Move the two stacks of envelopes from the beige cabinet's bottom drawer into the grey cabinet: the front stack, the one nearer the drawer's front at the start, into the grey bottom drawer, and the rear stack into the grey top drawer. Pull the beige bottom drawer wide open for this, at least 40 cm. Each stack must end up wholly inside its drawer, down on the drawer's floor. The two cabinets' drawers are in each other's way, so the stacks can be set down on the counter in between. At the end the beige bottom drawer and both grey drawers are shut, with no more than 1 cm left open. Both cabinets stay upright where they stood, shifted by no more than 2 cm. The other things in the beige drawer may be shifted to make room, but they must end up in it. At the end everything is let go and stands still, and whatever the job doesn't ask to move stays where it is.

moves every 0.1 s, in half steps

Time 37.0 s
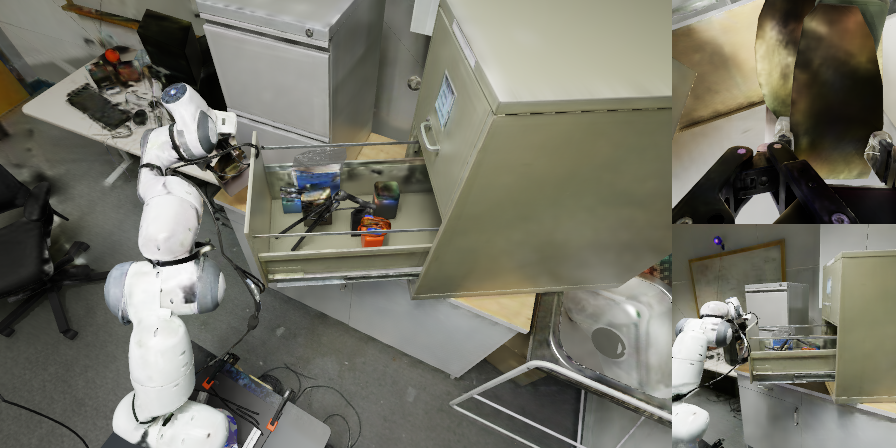C555 R414717466515593533427488567049e416667324

R510576517493498501490
R511576520493498501490
R514582523491498501490
R513568521494498499490
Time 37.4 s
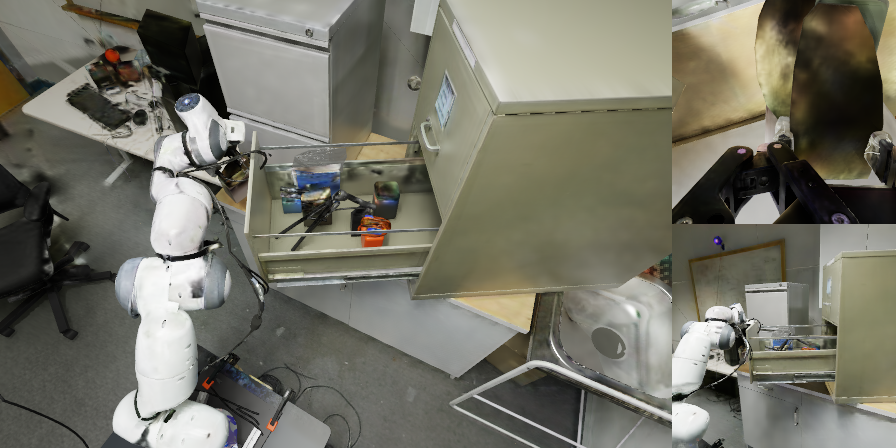C555 R417728468514595530426490567049e417671329

R513572525494498499490
R513574525
R513576525494498498490
R508560521
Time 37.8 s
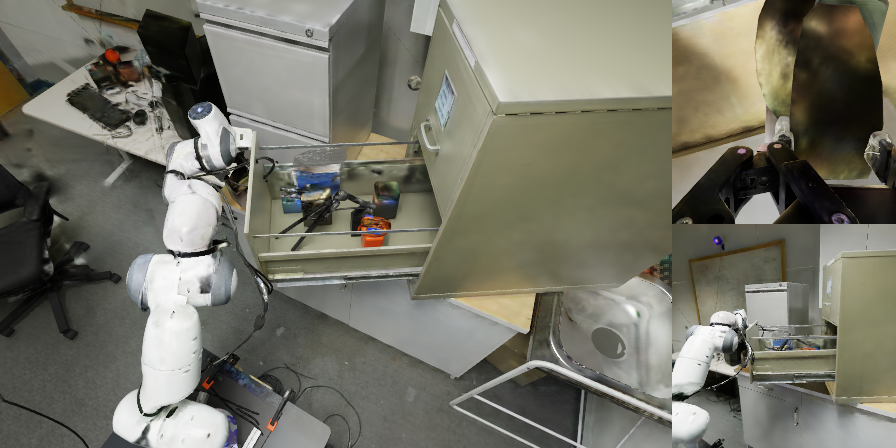C555 R419739472513595527425491566049e418677333

R507552518
R504544515
R503538512497500497490
R502534510
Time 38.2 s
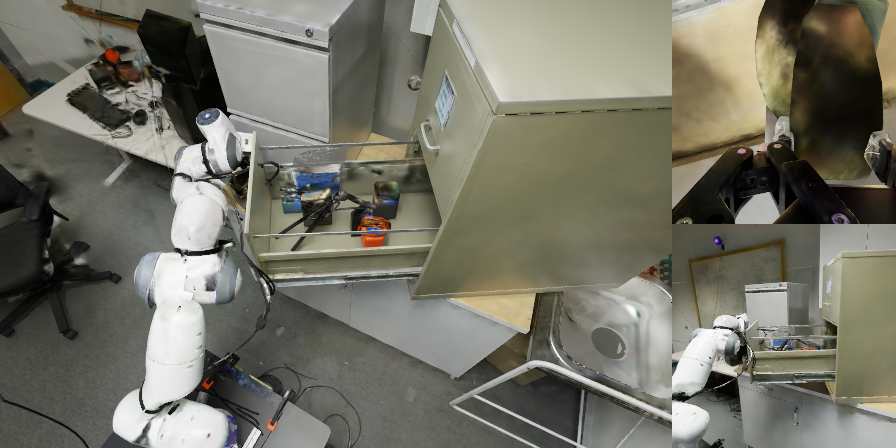C555 R420746474512596527425491566049e419681336

R499524506
R499520506
R498518506
R498518506
